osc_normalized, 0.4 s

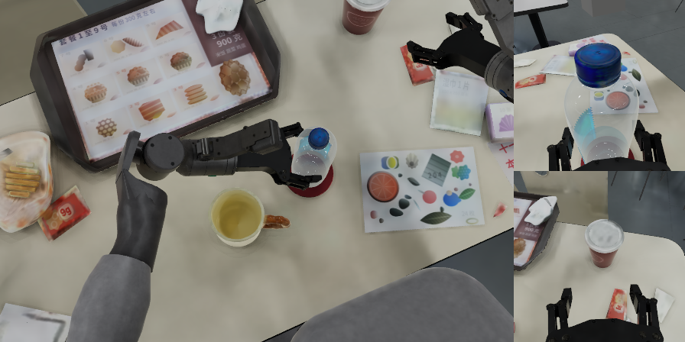R 464 -330 215, 78 21 -58, 27 -96 2, 72. L 373 -98 106, -23 -91 -34, -97 25 0, 71. Camera 131 93 1134, 24 -9 -97, -36 -93 0

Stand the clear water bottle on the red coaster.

[0.000, 0.000, 0.000, 0.000, 0.000, 0.000, -1.00, 0.035, 0.143, 0.061, 0.000, -0.001, -0.002, -1.00]
